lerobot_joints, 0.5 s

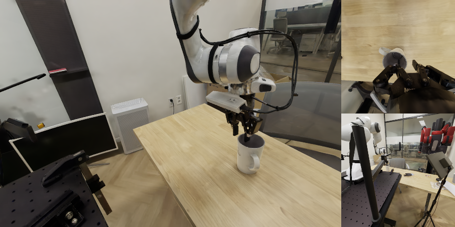R joints 9 57 -3 -95 -4 150 25, 646 58 122, -2 -8 -100, 24 97 -8, 44. Camera 166 -172 502, 54 70 -47, 75 -65 -11
{"j1.pos": 9.1, "j2.pos": 56.8, "j3.pos": -3.5, "j4.pos": -94.6, "j5.pos": -4.2, "j6.pos": 150.0, "j7.pos": 24.6, "grip.pos": 52}

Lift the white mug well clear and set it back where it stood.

{"j1.pos": 8.0, "j2.pos": 58.9, "j3.pos": -2.7, "j4.pos": -92.9, "j5.pos": -3.8, "j6.pos": 150.6, "j7.pos": 23.7, "grip.pos": 52}
